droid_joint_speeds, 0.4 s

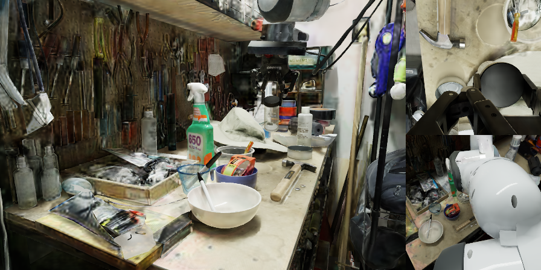R joints -1 7 -34 -112 -1 129 52, 513 -355 206, 8 -14 -99, 99 7 8, 49. Camera 306 488 266, 46 -87 -19, -89 -46 -2

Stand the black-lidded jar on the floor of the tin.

[-0.37, 0.30, -0.02, 0.43, 0.45, -0.46, -0.27, 0.90]
